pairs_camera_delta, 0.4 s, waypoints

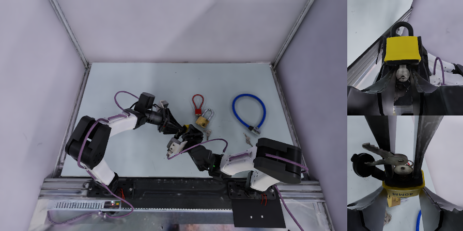R 64 67 943, -45 -67 59, 37 -74 -56, 43. L 26 62 925, 92 24 32, 39 -72 -58, 19. Camera 966, 0 -51 -86

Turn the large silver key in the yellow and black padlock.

R: position x=-2 y=+0 z=-2 rotation rx=-0.1 ry=-0.9 rz=-0.5 grip=-43 | L: position x=+1 y=-1 z=+0 rotation rx=+5.3 ry=-1.1 rz=+4.7 grip=-19
